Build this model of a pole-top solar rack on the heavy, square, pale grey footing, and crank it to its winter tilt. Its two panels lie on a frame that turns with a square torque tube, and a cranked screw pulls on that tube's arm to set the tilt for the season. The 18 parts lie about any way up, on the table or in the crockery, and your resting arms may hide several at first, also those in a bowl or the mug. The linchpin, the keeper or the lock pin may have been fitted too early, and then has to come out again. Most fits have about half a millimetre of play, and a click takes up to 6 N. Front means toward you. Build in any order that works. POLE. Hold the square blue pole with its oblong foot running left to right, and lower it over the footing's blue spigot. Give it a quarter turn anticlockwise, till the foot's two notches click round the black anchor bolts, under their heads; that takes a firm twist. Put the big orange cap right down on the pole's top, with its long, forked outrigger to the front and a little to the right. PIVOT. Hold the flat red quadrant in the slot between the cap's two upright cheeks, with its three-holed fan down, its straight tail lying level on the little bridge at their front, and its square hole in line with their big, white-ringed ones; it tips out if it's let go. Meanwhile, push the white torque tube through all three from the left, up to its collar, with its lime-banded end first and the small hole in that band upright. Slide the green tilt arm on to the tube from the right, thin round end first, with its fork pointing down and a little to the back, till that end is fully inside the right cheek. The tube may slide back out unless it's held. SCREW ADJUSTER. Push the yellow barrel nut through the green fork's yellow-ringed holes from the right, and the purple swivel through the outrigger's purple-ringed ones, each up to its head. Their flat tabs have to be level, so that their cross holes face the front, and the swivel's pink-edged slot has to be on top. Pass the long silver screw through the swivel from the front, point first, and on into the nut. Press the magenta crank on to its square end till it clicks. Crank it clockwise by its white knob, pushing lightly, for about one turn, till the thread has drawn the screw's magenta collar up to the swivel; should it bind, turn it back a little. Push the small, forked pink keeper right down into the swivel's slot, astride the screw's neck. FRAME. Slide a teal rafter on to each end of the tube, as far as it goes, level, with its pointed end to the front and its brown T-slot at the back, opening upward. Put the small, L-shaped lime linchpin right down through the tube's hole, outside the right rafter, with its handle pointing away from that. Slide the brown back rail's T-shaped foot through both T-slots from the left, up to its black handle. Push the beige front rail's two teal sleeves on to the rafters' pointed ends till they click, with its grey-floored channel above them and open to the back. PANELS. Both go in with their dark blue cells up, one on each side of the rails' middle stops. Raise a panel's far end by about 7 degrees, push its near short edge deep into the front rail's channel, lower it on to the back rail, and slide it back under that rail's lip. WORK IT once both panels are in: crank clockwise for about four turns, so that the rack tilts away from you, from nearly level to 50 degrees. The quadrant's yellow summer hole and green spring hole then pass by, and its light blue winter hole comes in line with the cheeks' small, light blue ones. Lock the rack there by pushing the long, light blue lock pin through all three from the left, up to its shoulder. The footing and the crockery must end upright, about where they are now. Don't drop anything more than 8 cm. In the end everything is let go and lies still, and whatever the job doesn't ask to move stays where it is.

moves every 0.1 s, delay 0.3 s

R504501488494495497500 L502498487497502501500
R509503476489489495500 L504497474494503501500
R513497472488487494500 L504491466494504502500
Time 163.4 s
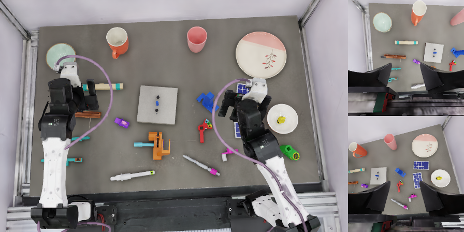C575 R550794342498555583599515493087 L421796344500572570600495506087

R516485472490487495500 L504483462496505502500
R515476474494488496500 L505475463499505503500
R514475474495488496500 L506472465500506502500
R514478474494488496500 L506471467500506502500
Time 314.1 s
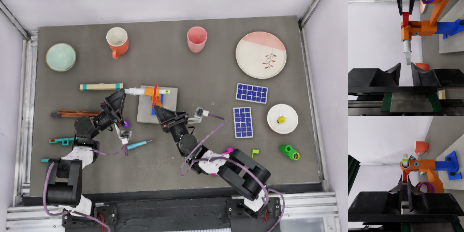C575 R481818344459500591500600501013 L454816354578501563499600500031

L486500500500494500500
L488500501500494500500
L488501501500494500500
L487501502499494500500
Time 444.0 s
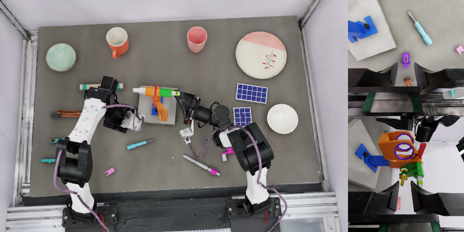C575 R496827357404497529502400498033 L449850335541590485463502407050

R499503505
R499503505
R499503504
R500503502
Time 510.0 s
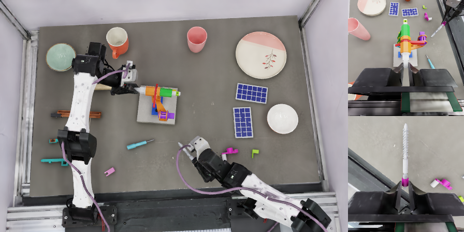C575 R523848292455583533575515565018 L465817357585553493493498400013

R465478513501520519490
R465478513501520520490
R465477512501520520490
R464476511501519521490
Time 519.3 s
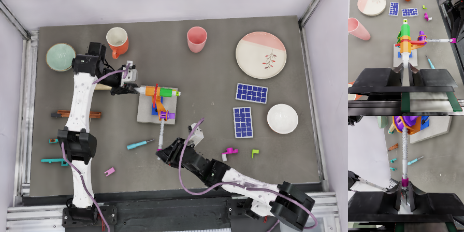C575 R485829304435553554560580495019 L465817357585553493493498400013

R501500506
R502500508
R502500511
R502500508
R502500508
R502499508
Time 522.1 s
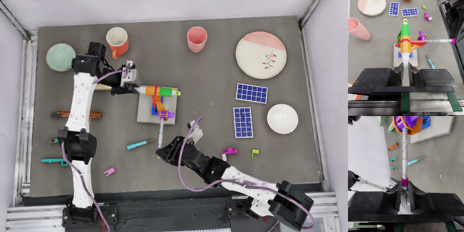C575 R485830305434554552561579496019 L465817357585553493493498400013

R501498492
R501498492
R501499492
R502499493
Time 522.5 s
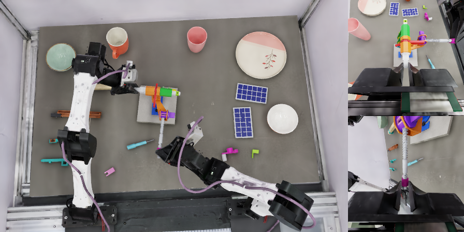C575 R485830305435553554561579496019 L465817357585553493493498400013

R501502493
R501505492499497499490
R501506492499497499490
R501507493499497499490
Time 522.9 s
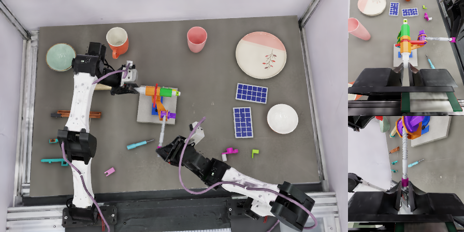C575 R485828306436551557559580494019 L465817357585553493493498400013

R501508494498497498490
R501508495498498498490
R500507496498498498490
R500506496498498499490
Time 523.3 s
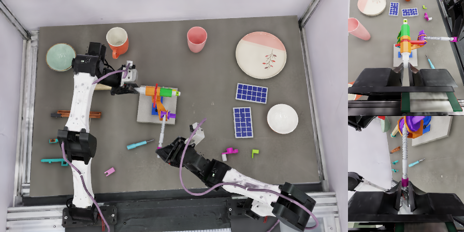C575 R485827305436551557559581495019 L465817357585553493493498400013

R500506496
R500505497
R500503499
hold
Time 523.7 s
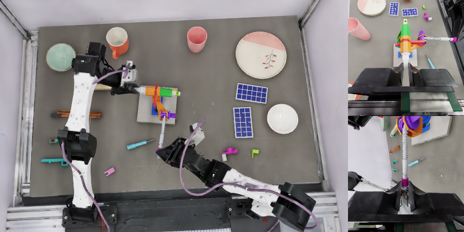C575 R485828305435551556559580495019 L465817357585553493493498400013

hold
hold
hold
hold
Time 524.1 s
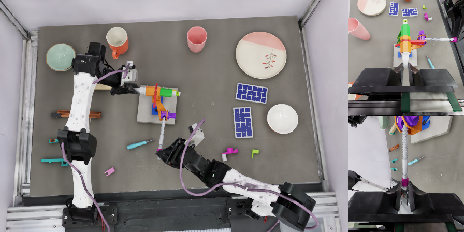C575 R485828304435552555559580495019 L465817357585553493493498400013

hold
hold
hold
hold
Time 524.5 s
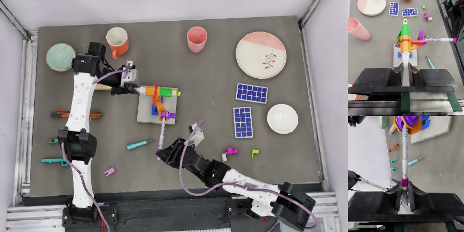C575 R485829304435552555560580495019 L465817357585553493493498400013

R501500500500499500490
R502500500499498500490
R502500500
R503500501498498500490
R503499502
R502499501
R501498501
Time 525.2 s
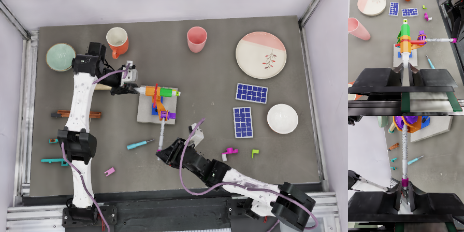C575 R485829303434553553560580494019 L465817357585553493493498400013

R500497500
R500497501
R500497501
R500497501
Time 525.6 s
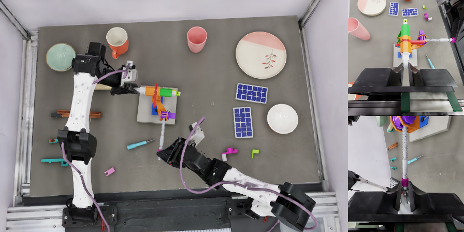C575 R486830304434554552560580493019 L465817357585553493493498400013

R500497501
R500496501
R500496501
R500496501
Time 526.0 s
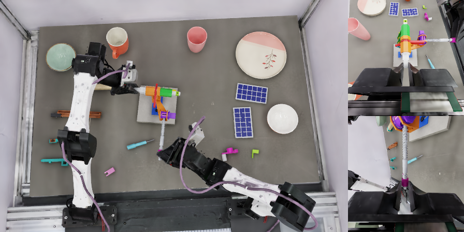C575 R486830303434554552560580494019 L465817357585553493493498400013

R499496501
R499496501
R499497501
R499497501
R499498504
R499498506
R499498509
R499498510
R498498510
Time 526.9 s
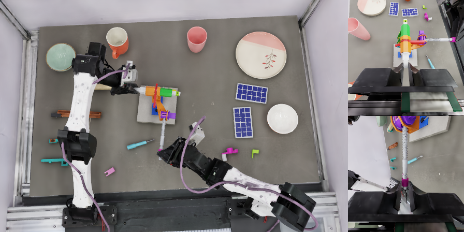C575 R487830304434554552560580494019 L465817357585553493493498400013

R497498509
R497499507
R497499507
R497499506
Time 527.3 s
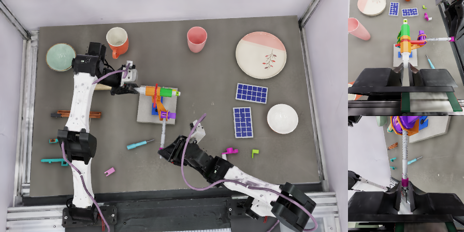C575 R487829305433554551560580494019 L465817357585553493493498400013

R496498506
R497498505
R497498504
R499499502
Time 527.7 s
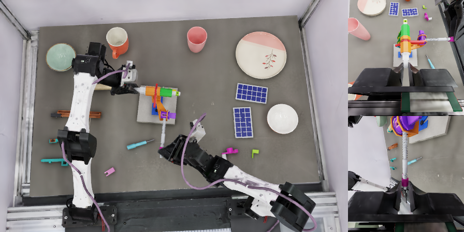C575 R487829306433554551560580494019 L465817357585553493493498400013

R499499502
R499499502
R499499502
R499499502
R499499502
R499498502
R500498501
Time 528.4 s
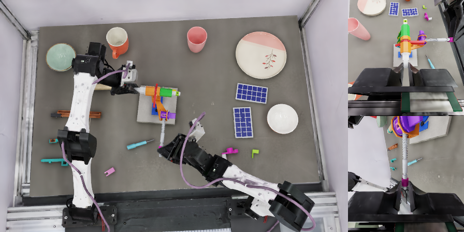C575 R486829306433554551560580494019 L465817357585553493493498400013

R500498502
R500498502
R500498504
R500498507
R500499510
R501499513
R502498512
R503497512
R504496512502502500490
R504496512503503500490
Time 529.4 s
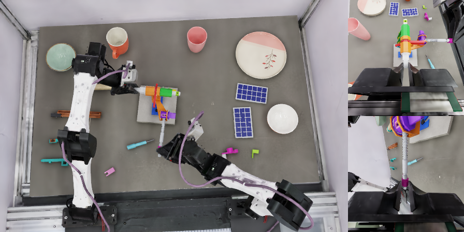C575 R485830307432555549560580494019 L465817357585553493493498400013

R504495512503503500490
R504496512503503500490
R504496512503503500490
R504496511503503500490
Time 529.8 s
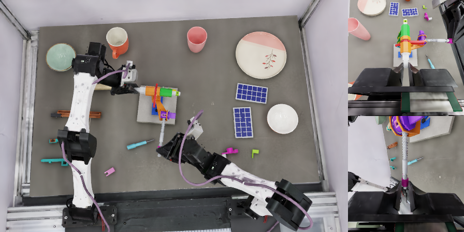C575 R485830307432555548560580494019 L465817357585553493493498400013

R504496511503503500490
R504495511503504500490
R504495511503504500490
R504496511503504500490
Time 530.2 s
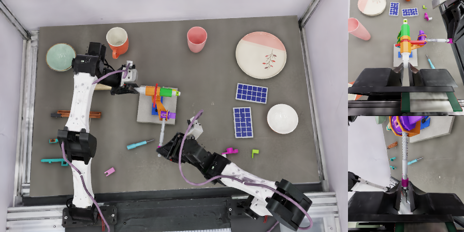C575 R485830307432555548560579495019 L465817357585553493493498400013

R504495511503504500490
R503496511503503500490
R504496511502503500490
R503495511502504500490
R503495510502504500490
R503496510503504500490
R503496510503504501490
R503496507503504501490
R502496504503504501490
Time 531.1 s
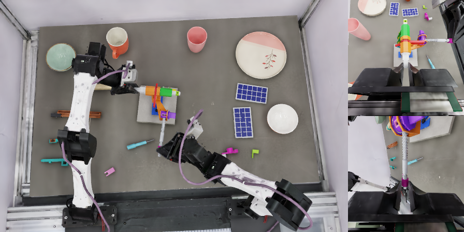C575 R485830307432555548561579495019 L465817357585553493493498400013

R502496504503504500490
R502496501503504501490
R502495499503504501490
R501495496503504501490
R501495493502503501490
R501495492502503501490
R501496491
R501498489
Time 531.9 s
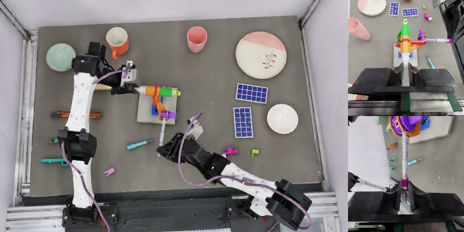C575 R485830307433555550561579495019 L465817357585553493493498400013

R502498489
R501498488
R501498488
R502499490
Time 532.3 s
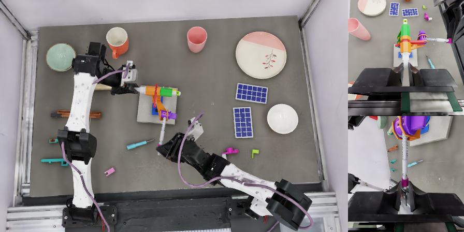C575 R485830308434554553561579495019 L465817357585553493493498400013

R502500491
R500502492499497501490
R499504492498496500490
R498505493498496500490
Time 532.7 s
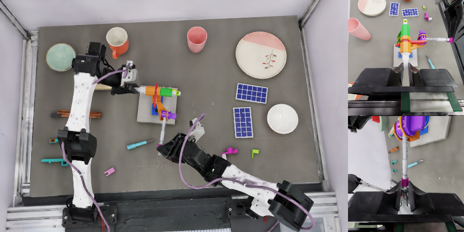C575 R486828308435553555560580494019 L465817357585553493493498400013

R498505493498496500490
R498505494498496500490
R498504494498497500490
R498504495498497499490
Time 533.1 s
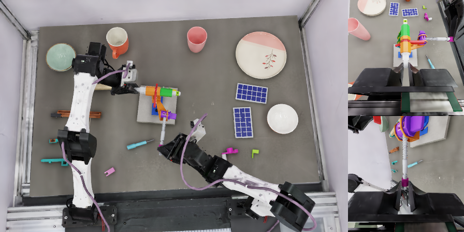C575 R487828308435552555559580494019 L465817357585553493493498400013

R499503495499497499490
R499503496
R499503496
R499503496
R499503496
R499503496
R499503496
R499503497
R499503497
R499503497
R499503497
R499503497
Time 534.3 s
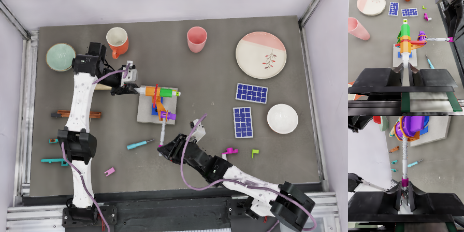C575 R486828307434552554559580495018 L465817357585553493493497400013

R499502497
R499502497
R499502497
R499502498
R499501498
R499501498
R499501498
R499501498
R499501498
R500501498
R500501498
R500501498
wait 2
R498501500
R496502501501500499490
R496502501
R497501501
R498499501
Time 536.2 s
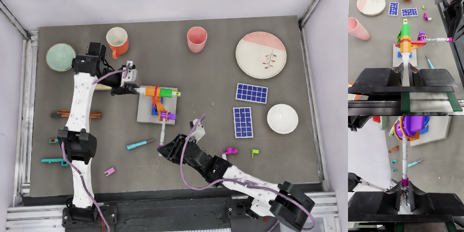C575 R486829307434553554560580495019 L465817357585553493493497400013

R501497507502504500490
R504494516504508500490
R506494521505510500490
R507493522505511500490
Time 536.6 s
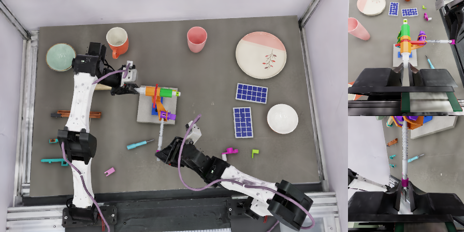C575 R484831301430555545561580497019 L465817357585553493493498400013

R506494520505510500490
R505494517505509500490
R503493514504507500490
R502493511503505501490
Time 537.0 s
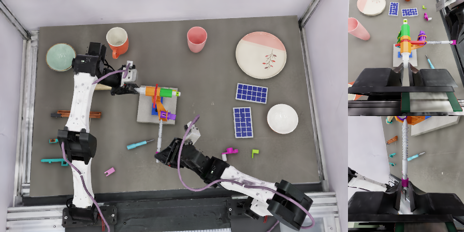C575 R484831302431555547561579497019 L465817357585553493493498400013

R500493508502503502490
R500495504
R499496502
R499497502
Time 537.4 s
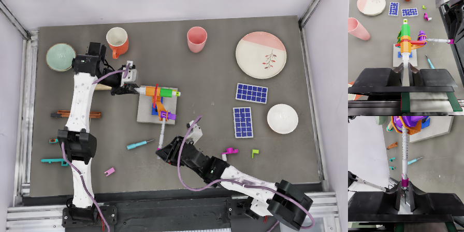C575 R485830305434554552561579496019 L465817357585553493493498400013

R499497502
R499497501
R499497501
R500498501
R500498501
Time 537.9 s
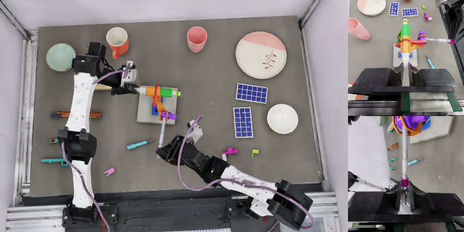C575 R485830306434554552561579496019 L465817357585553493493498400013

R500498501
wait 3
R500499503
R501499507
R501499509
R502499512
R502500514501502499490
R502500514502503498490
R502500514502503498490
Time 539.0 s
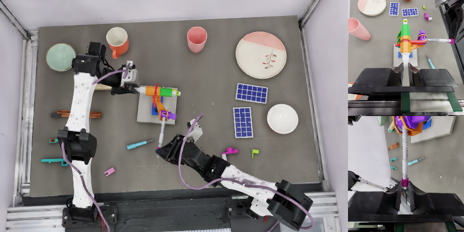C575 R485830306432553550560580496019 L465817357585553493493498400013

R502501514503503498490
R502501514503503498490
R502501514503504498490
R502501514503504498490
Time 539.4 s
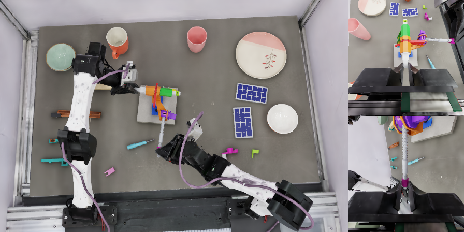C575 R485829306431553549559581495019 L465817357585553493493499400013

R502501514503504497490
R502501514503504498490
R503500513503504498490
R504500513503504498490
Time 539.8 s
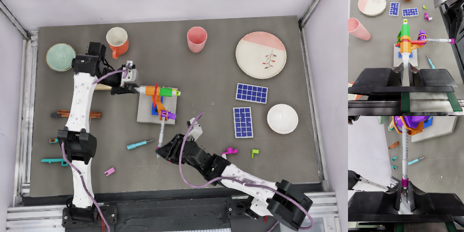C575 R485830306431553549559580495019 L465817357585553493493498400013

R504500513503504498490
R504500513503504498490
R503500513503504498490
R503500513503504498490
R504501511503504496490
R504503509503504494490
R505503508503504493490
R505503507503504492490
R504503506503504492490
R504504505503504491490
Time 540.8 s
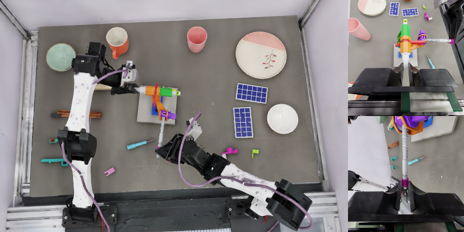C575 R484830306431555548560580495019 L465817357585553493493498400013

R504504503504504491490
R505504502504504491490
R505504501504503491490
R505504500503503491490
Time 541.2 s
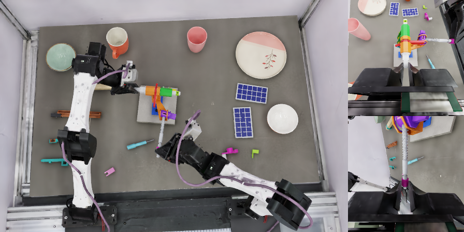C575 R484829306433557548563578494019 L465817357585553493493498400013

R504504499502502490490
R504504498502502490490
R504504497502501490490
R504504495502501491490
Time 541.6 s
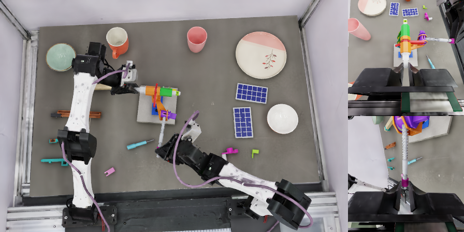C575 R485829306437559550566575494019 L465817357585553493493499400013

R502503494502500492490
R501502494502500492490
R501503495502500493490
R502503496502500494490
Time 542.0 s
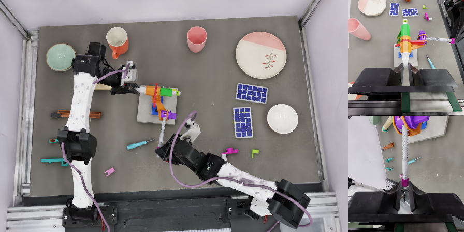C575 R485829306440562551569572493019 L465817357585553493493499400013

R502503496502499495490
R502503496502499496490
R502503496502499496490
R501503496501499496490
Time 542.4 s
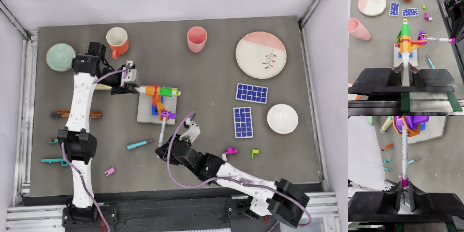C575 R485829306442563552571570493019 L465817357585553493493499400013

R501502496501499497490
R501502496
R500502497
R500502497
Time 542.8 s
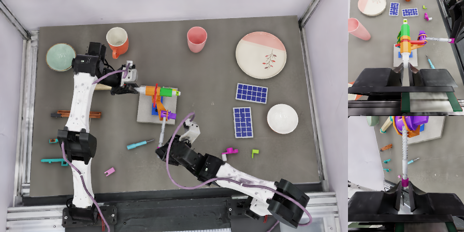C575 R485829306444564553573568494019 L465817357585553493493498400013

R500501497
R499501497
R499501497
R499501497
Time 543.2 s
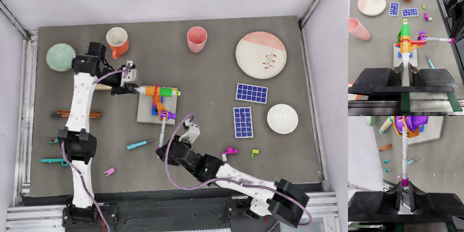C575 R485829306445564554574568495019 L465817357585553493493498400013

R500501498
R499501498
R500501498
R500501498
R500501498
R500501498
R501501498498498500490
R502502498496498499490
R502501499496497499490
R503500499496497498490
R503499500496498498490
R503499501496498498490
R503499503496498498490
R502498504497499498490
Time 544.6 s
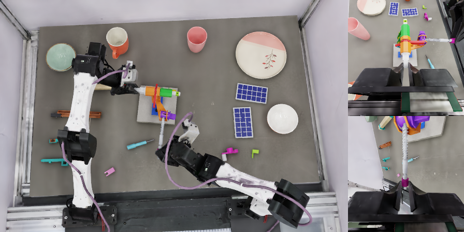C575 R485829304443565551574567496019 L465817357584553493493498400013

R502499504497499499490
R501500503
R500501503
R500501503
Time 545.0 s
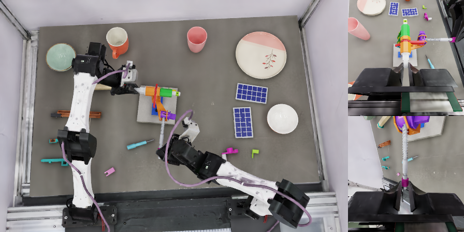C575 R486828305443567548574567495019 L465817357584553493493498400013

R500501503
R500501503
R500501502
hold
